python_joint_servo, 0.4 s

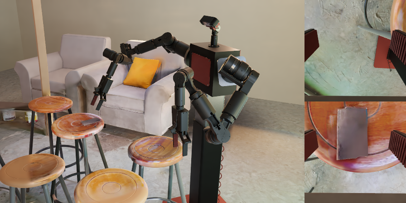R joints -45 47 68 -98 49 90 40, 635 -263 858, 47 5 -88, 17 -99 3, 86. L joints 51 71 -96 -112 -49 143 -51, 366 481 873, -3 2 -100, 3 -100 -2, 86. Camera 944 1676 1605, -32 -88 -34, -94 34 0
right.servo_j([-0.790, 0.820, 1.191, -1.710, 0.847, 1.566, 0.707])
right.gripper.move(0.086)
left.servo_j([0.896, 1.233, -1.677, -1.961, -0.848, 2.502, -0.881])
left.gripper.move(0.086)

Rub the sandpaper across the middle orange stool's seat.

right.servo_j([-0.647, 0.736, 0.859, -1.627, 0.861, 1.249, 0.829])
